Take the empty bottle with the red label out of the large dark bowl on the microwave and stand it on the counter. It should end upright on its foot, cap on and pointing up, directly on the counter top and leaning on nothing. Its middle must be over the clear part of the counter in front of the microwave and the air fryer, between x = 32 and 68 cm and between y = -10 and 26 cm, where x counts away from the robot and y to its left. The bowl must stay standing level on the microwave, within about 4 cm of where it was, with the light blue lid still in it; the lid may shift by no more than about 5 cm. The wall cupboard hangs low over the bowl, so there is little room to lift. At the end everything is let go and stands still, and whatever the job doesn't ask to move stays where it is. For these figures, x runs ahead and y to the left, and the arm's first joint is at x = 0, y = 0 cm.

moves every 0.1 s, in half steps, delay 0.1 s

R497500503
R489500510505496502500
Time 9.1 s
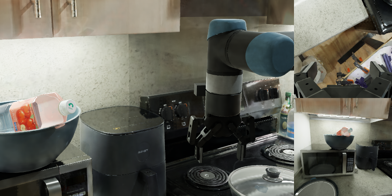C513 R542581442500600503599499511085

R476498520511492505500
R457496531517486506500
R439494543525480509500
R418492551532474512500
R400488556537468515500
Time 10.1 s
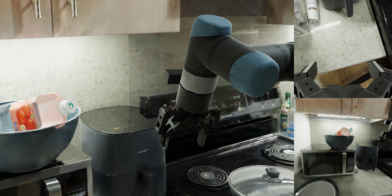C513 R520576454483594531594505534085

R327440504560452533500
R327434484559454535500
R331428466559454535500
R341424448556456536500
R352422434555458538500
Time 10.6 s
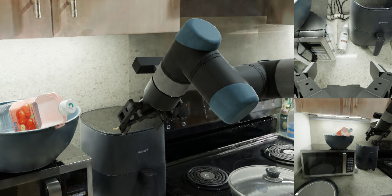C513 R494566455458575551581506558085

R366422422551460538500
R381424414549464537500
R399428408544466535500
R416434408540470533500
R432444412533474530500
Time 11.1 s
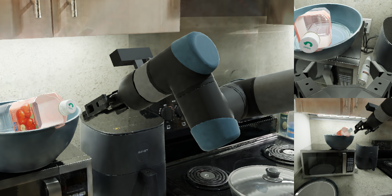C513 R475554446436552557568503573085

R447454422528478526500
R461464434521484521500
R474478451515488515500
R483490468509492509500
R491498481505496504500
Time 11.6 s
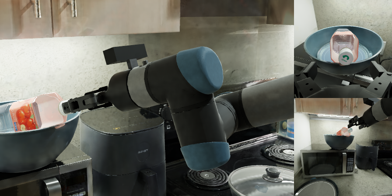C513 R466545434423532555558500581085

R496504489
R498506495
R499508497
R501510498
R501508498
R500508500
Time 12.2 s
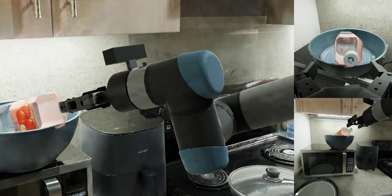C513 R465544432422530555557500582085

R500504500
hold
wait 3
R481506522500498500500
R450522563500494500500
R436530585501492503500
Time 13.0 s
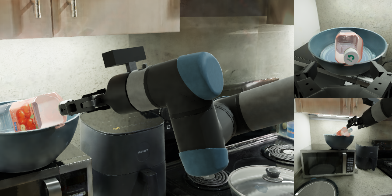C513 R464546432422530554557500582085

R444524576501494503500
R459516556
R478506534
R487500518
R493498510
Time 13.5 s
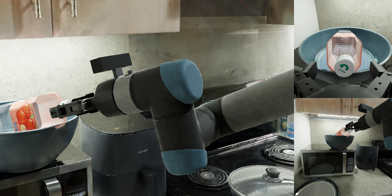C513 R458549441420530552555500584085

R498496505
R498494504
R499496502
hold
hold
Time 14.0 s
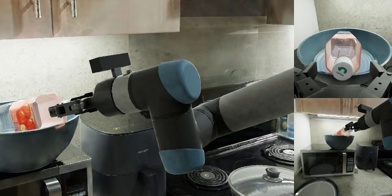C513 R457549443420529552555500584085

hold
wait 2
R501500498500500500460
R501500498500500500460
R501500498500500500460
hold
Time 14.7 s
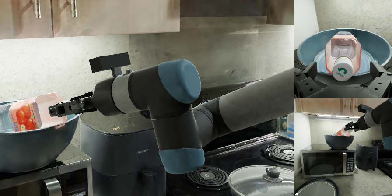C513 R457549443420529552555500584079

R501500498500500500460
R501500498500500500460
R501500498500500500460
R503500499500500500460
R502500501500500500465
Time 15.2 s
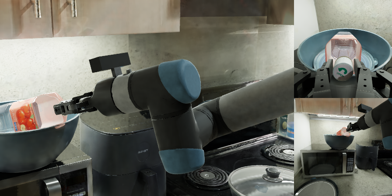C513 R457549442420529552555500584032

R502500501500500500472
R500500500500500500472
R500500500500500500472
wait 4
R508482497
R515462491
R541436477
R564414461
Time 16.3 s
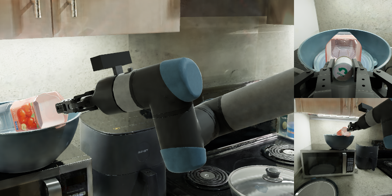C513 R458547442420529552555500584028

R594402448497500497490
R614398437496500494490
R631400432494500489490
R640402431491500485490
R611426447492500488490
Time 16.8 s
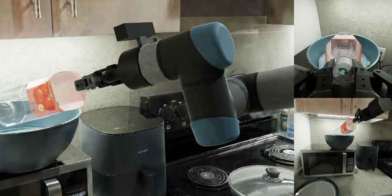C513 R471533434421532552555500584028

R614428450492500488490
R619424450491500487490
R631414452491500485490
R645406451489500484490
R616426462492500488490
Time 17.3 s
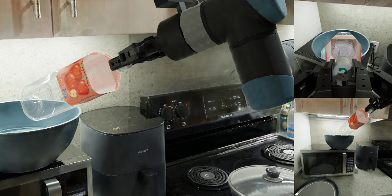C513 R490522427423540550555500584028

R619424465491500487490
R624420468491500487490
R628420470483500475490
R631420471477500463490
R614430475470500454490
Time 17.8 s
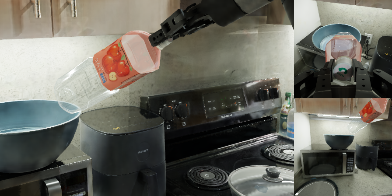C513 R509510422427550548555500584028

R598442478466500450490
R567460482471500456490
R543474487476498465490
R523486493483498475490
R512492497487500481490
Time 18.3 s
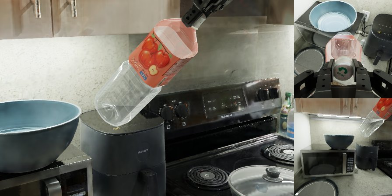C513 R522503419441571538555500584028

R504496500492500488490
R502498501494500493490
hold
hold
hold
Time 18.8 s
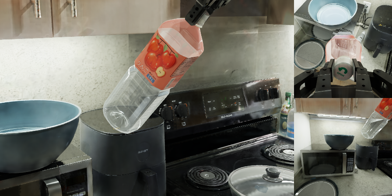C513 R523502419446576535555500584028

hold
hold
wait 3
R493518521498500495490
R475572576490502483490
R453654648479504464490
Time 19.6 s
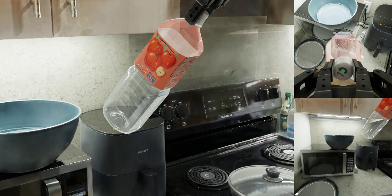C513 R523502420446577534554500584028

R457648639480504467490
R450728686471504452490
R465684642477504463490
R468760670467502450490
R478708626474502460490
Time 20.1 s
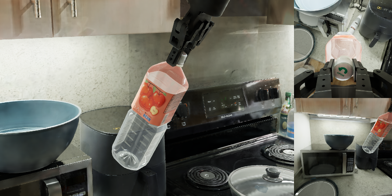C513 R516526442462589526556500583028

R488774639466500450490
R496714601474500460490
R507760602468498453490
R509698572476498465490
R519714565473496462490
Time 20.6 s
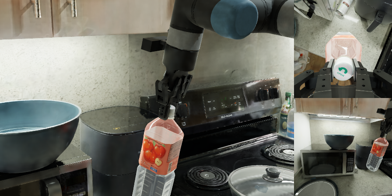C513 R514558459482597513556500583028

R521682547477496468490
R518636532483496475490
R514590517489498484490
R509552509495498491490
R505528502
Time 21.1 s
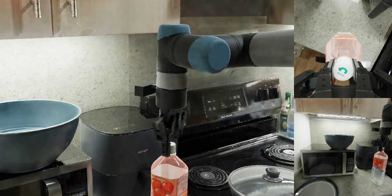C513 R516585468498600501555500584028

R504514502
R503508499
R503506499
hold
hold
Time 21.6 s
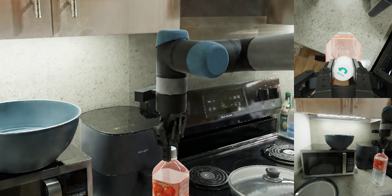C513 R516588468500600500554500584028

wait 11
R498500499
R500502500
R500504500
R499506502
R499508502
R500508500
R500510500
R500512500
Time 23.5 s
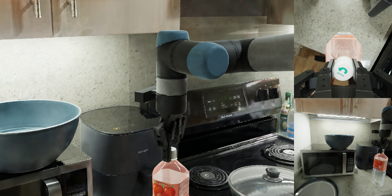C513 R516588468500600501554500584028

R500514500
R501514498
R501516498
R501514498
R500514500
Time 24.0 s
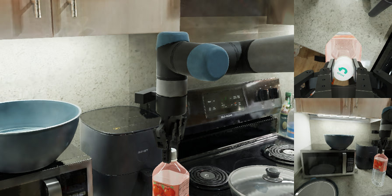C513 R516589468500600501554500584028

R500514500
R500514500
R500516500
R501516498
R500500500
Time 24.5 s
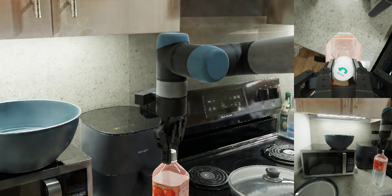C513 R516590468499600501554499584028

R500500500500500500490
R500498500
hold
hold
hold
R500500500500500500540
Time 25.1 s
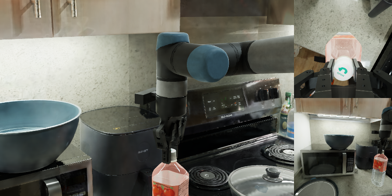C513 R516589468499600501554499584028

R500500500500500500540
R500498500500500500540
R500496500500500500540
R500474500500500500540
R501452498500500500536
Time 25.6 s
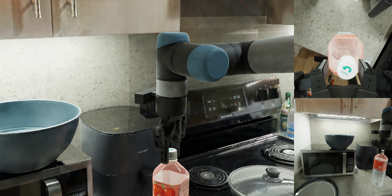C513 R516589468499600501554499584057

R509408491500500500521
R515374485500500500517
R525366478500500500512
R529368476
R524404480
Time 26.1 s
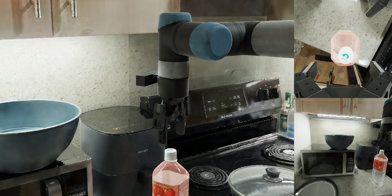C513 R517576467499600501554499584085

R517436486
R512464492
R506482496
R504492500
R503496499
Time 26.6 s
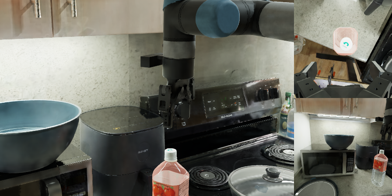C513 R520566465499600501554499584085

hold
hold
hold
hold
hold
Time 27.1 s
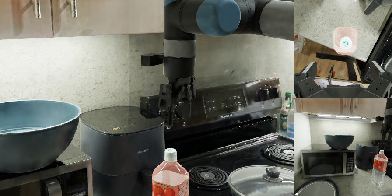C513 R520565465499600501554499584085

hold
hold
hold
hold
hold
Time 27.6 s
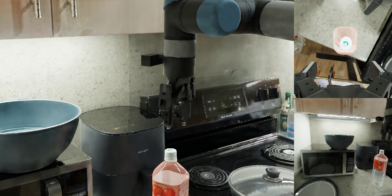C513 R520565465499600501554499584085

hold
hold
hold
hold
hold
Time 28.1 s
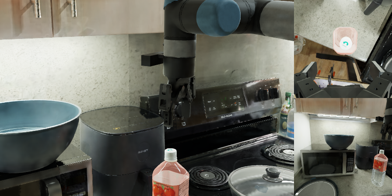C513 R520565465499600501554499584085

done
